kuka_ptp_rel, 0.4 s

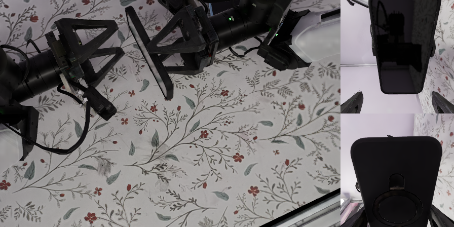R joints 31 131 66 65 -57 91, 366 -8 127, 3 100 0, 0 0 -100, 75. L joints -24 134 74 58 64 90, 416 44 135, 2 -100 0, 0 0 -100, 94. Camera 126 83 746, 23 -11 -97, -42 -91 1

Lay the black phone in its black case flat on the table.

R: PTP_REL {A1 -0.05, A2 -0.02, A3 -0.06, A4 0.09, A5 -0.07, A6 0.00}
R: GRIP(33.8)
L: GRIP(94.6)
